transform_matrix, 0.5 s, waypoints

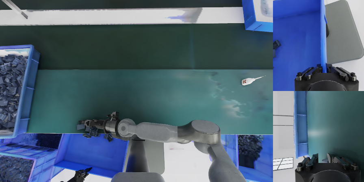R 255 346 21, 9 95 -29, -2 -29 -96, 28. L -54 311 -99, 14 -36 -92, -96 17 -21, 11. Camera 290 3 710, 22 1 -97, 0 -100 -1
right matrix: 0.996 -0.019 0.088 0.255 -0.090 -0.288 0.953 0.346 0.007 -0.957 -0.289 0.021; gripper: 0.028
left matrix: -0.236 -0.962 0.136 -0.054 -0.915 0.173 -0.363 0.311 0.326 -0.210 -0.922 -0.099; gripper: 0.011

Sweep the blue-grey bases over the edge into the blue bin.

right matrix: 1.000 -0.006 0.023 0.169 -0.024 -0.283 0.959 0.364 0.001 -0.959 -0.283 0.021; gripper: 0.026
left matrix: -0.237 -0.962 0.136 -0.054 -0.915 0.174 -0.364 0.311 0.327 -0.210 -0.921 -0.099; gripper: 0.000
